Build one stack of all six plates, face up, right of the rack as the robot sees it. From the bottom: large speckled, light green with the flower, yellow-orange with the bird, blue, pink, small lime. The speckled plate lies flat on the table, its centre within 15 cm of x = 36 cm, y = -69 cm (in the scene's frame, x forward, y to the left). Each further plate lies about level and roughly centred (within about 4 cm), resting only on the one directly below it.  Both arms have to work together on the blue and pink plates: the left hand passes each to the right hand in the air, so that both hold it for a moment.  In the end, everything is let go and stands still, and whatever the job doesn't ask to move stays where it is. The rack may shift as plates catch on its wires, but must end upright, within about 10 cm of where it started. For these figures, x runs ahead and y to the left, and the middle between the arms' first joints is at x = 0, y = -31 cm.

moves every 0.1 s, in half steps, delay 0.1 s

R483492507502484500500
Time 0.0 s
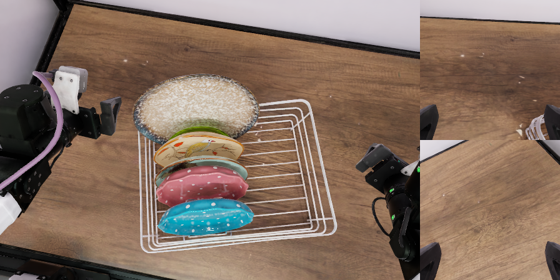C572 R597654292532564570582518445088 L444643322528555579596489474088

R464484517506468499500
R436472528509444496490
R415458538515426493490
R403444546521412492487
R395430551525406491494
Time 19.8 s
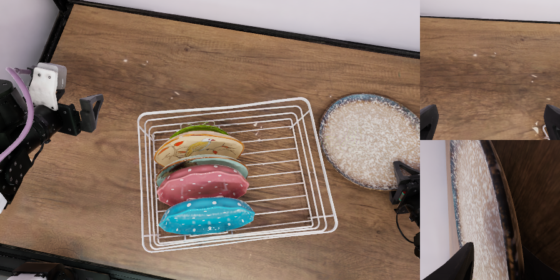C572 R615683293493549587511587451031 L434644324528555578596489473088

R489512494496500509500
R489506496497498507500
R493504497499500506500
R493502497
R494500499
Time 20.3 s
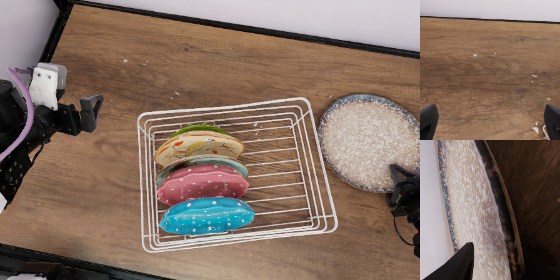C572 R614685292491552585508585448031 L434644324528555578596489473088

R494500499
R496500499
R496500499
R496500499
hold
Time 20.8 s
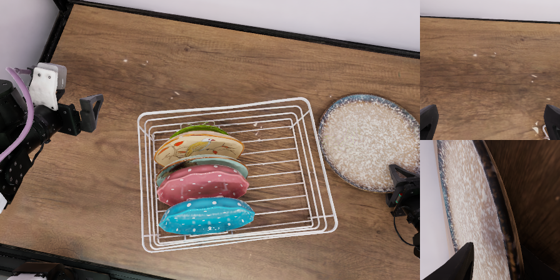C572 R614685292491552585506585448031 L434644324528555578596489473088

hold
hold
hold
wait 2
R506496477
R510494452
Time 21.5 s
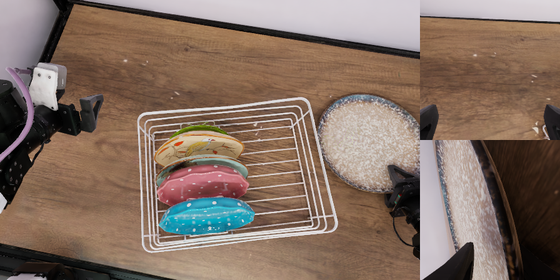C572 R613685292490552585506585448031 L434644324528555578596489473088

R503482416503492493500
R502466386504488487500
R466430411509468472500
R428400450515448457500
R389398479514432451500
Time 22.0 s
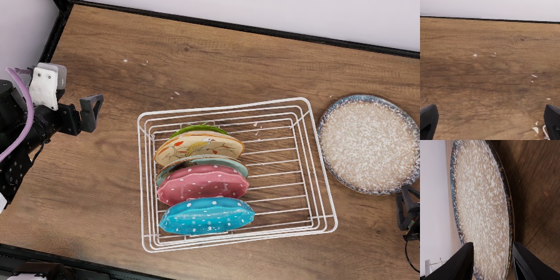C572 R615676279490546588515588455032 L434644324528555578596489473088

R372410486510428452500
R374422488506428452494
R382424489507430450494
R382432489507430448493
R379440485507432448500
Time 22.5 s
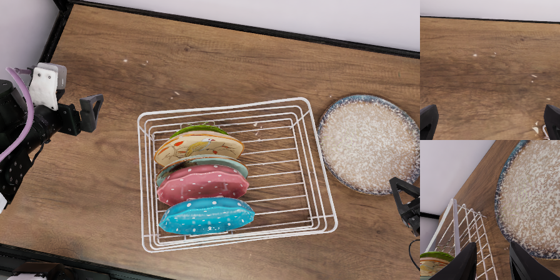C572 R595653280468539586559579486026 L434644324528555578596489473088

R377452485507432446500
R379460485509434446500
R381470485508436444500
R388478486509438439500
R392486487511440437500
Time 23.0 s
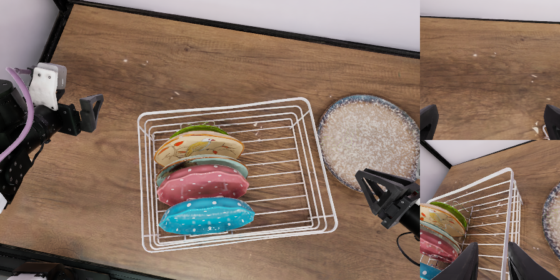C572 R570640282445541572579555529024 L434644324528555578596489473088

R396492488513440435500
R399502490512442433500
R401510491512444433500
R404520495512444431500
R408522496512446429500
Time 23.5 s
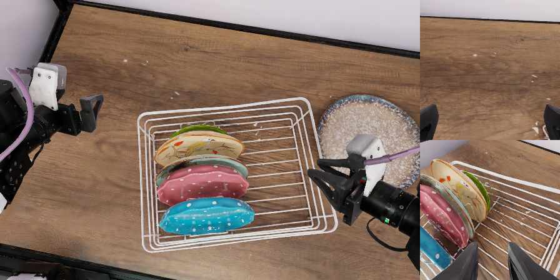C572 R545633282433551554570519569024 L434644324528555578596489473088

R410522498514446428500
R414520497515446426500
R428522495514450430500
R442524494513456435500
R468528493508468444500
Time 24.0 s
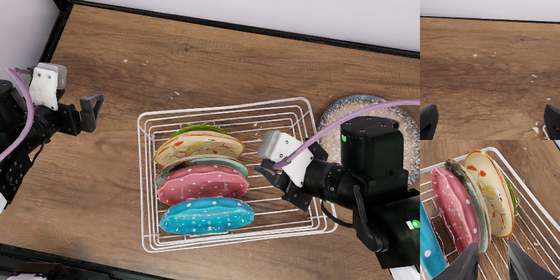C572 R521630284434565537539487591024 L434644324528555578596489473088

R486530490503476451500
R506530489499486462500
R520528488497494470500
R526526487494500477500
R524524488492502479500
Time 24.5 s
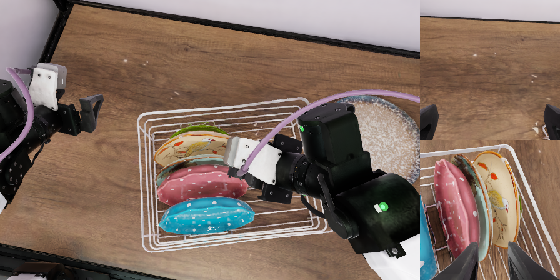C572 R515631284440573533523476594024 L434644324528555578596489473088

R522522488493502481500
R522520488493502483500
R518520489493502485500
R512518488492500489500
R508514490493500493500
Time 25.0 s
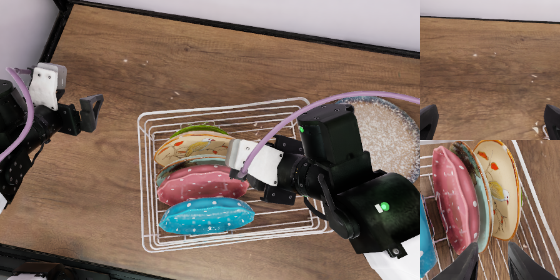C572 R517633284445577533522475594024 L434644324528555578596489473088

R503508493495500497500
R501502496
hold
hold
R498496500
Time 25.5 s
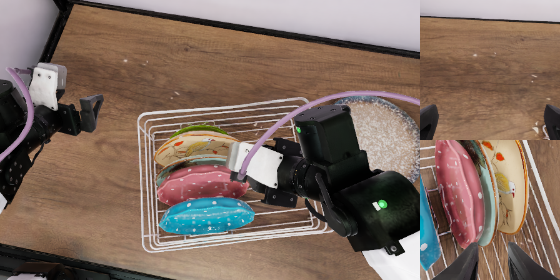C572 R518635283447579531521477595024 L434644324528555578596489473088

R498496500
R498496500
R498496500
R498496500
R498496500
R498496500
R482516513500498502495
R468534528502494502495
R456552536
R452568539
R459566532
R466562526
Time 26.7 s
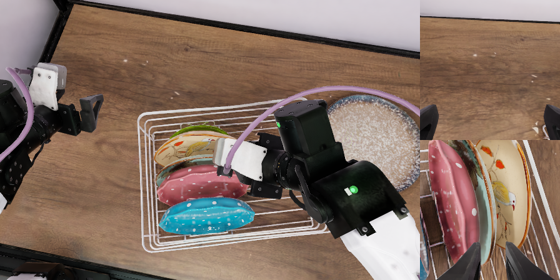C572 R512640286446579530518476595020 L434644324528555578596489473088

R478550522
R485542519
R494534513498506498500
R499528508498506498500
R503526506497506496500
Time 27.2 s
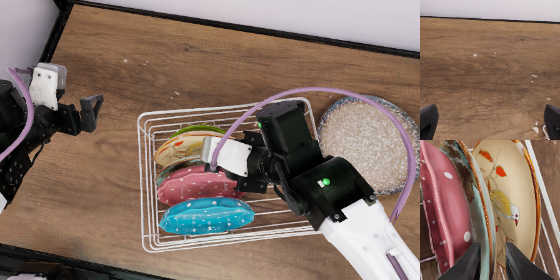C572 R508644289444577530517475595020 L434644324528555578596489473088

R505528503495506497500
R504528501495504497500
R506528501495504497500
R504526501495504497500
R504516501
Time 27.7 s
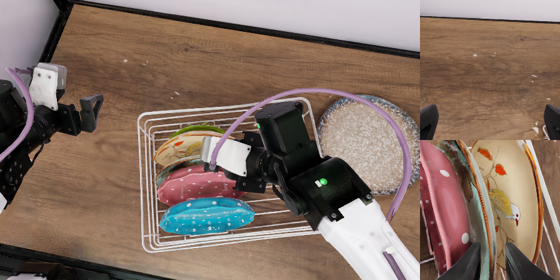C572 R508646289445578531518475595020 L434644324528555578596489473088

R503506504
hold
hold
hold
hold
R500500500500500500480
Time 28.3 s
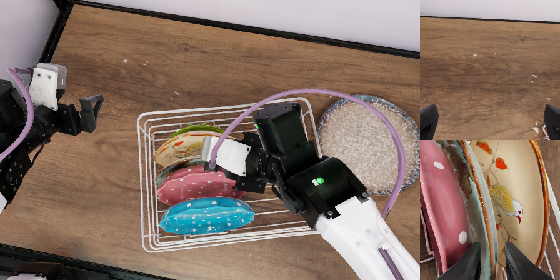C572 R508648290446578531519476595020 L434644324528555578596489473088

R500500500500500500480
R500500498500500500490
R500500500502500500494
R500498500502500500494
R500500500502500500494
R503484485514500501494
R505470469527500501494
